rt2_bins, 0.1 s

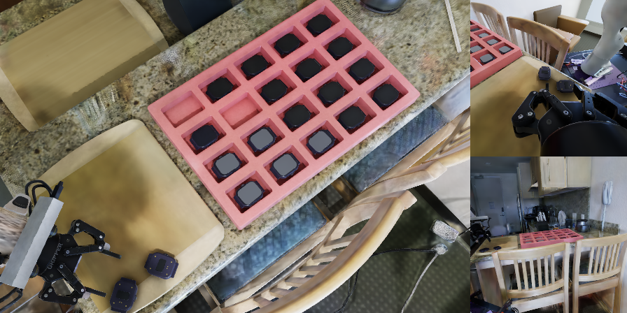R 371 190 69, -25 -76 -60, -96 29 4, 65. Camera 308 -38 848, 35 0 -94, 0 -100 0

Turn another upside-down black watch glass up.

0 125 130 128 125 129 130 68
